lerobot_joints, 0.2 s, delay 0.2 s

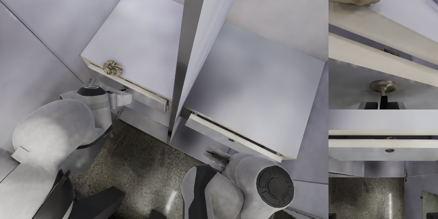R joints -2 19 -2 -131 4 160 38, 564 -249 122, 17 1 -99, 0 -100 -1, 78. L joints -17 59 25 -101 -131 137 146, 663 261 -52, 67 -34 -66, 0 -89 45, 8. Camera 460 -56 758, 25 13 -96, 46 -89 0
{"right_j1.pos": -2.0, "right_j2.pos": 19.2, "right_j3.pos": -1.8, "right_j4.pos": -131.0, "right_j5.pos": 4.2, "right_j6.pos": 159.7, "right_j7.pos": 37.6, "right_grip.pos": 100, "left_j1.pos": -16.8, "left_j2.pos": 58.6, "left_j3.pos": 25.1, "left_j4.pos": -101.3, "left_j5.pos": -130.6, "left_j6.pos": 137.4, "left_j7.pos": 145.8, "left_grip.pos": 10}

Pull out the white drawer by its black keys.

{"right_j1.pos": -2.0, "right_j2.pos": 19.2, "right_j3.pos": -1.8, "right_j4.pos": -131.0, "right_j5.pos": 4.2, "right_j6.pos": 159.7, "right_j7.pos": 37.6, "right_grip.pos": 100, "left_j1.pos": -17.8, "left_j2.pos": 52.5, "left_j3.pos": 25.6, "left_j4.pos": -112.2, "left_j5.pos": -122.8, "left_j6.pos": 135.8, "left_j7.pos": 144.3, "left_grip.pos": 0}
